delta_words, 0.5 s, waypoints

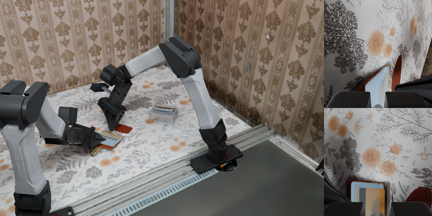R -195 726 961, -49 84 -23, 36 43 83, 7. L -222 735 901, 32 61 73, 25 -80 55, 0. Camera 762, 0 55 84, 100 0 0

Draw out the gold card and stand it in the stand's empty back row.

R open 1 L left 1 up 7 near 4 tipaway 0
